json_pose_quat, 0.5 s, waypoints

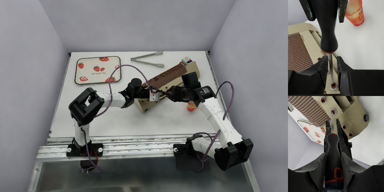R 257 -165 216, 47 26 -84, -88 11 -46, 26. L 297 -137 148, 8 -98 -15, -86 1 -52, 13. Camera -189 -6 958, 50 -3 -86, -1 -100 3
{"right": {"position": [0.257, -0.165, 0.216], "rotation": [0.272, -0.664, 0.693, -0.071], "gripper": 0.026}, "left": {"position": [0.297, -0.137, 0.148], "rotation": [0.294, 0.398, -0.647, 0.580], "gripper": 0.013}}

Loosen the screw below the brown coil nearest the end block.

{"right": {"position": [0.255, -0.164, 0.215], "rotation": [0.271, -0.662, 0.696, -0.064], "gripper": 0.000}, "left": {"rotation": [0.295, 0.399, -0.647, 0.580], "gripper": 0.012}}
